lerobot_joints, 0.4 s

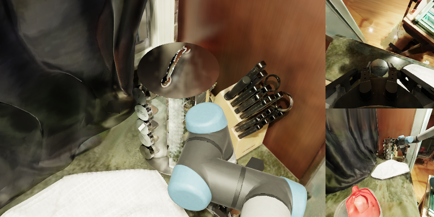R joints -210 -77 105 -111 -110 108, 469 -218 83, -27 -24 -93, -68 74 0, 41. Camera 160 -3 890, 61 -10 -78, -17 -98 -1
{"j1.pos": -210.3, "j2.pos": -77.4, "j3.pos": 104.9, "j4.pos": -111.2, "j5.pos": -110.2, "j6.pos": 108.2, "grip.pos": 48}

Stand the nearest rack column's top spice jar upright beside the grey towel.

{"j1.pos": -210.3, "j2.pos": -77.2, "j3.pos": 105.3, "j4.pos": -111.9, "j5.pos": -110.2, "j6.pos": 108.2, "grip.pos": 1}
